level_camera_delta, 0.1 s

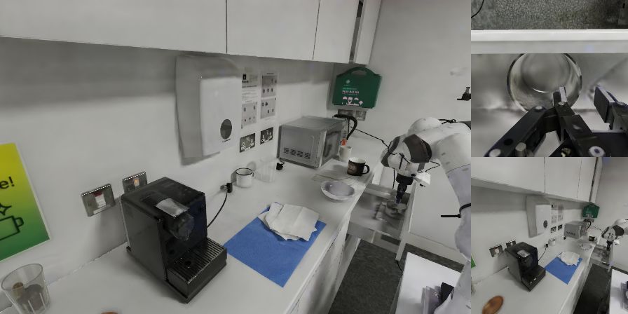R 914 682 1101, 0 100 -1, -64 -1 -77, 36. Camera 600, 0 36 93, 100 0 0

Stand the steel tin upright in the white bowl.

R496526494500500500499
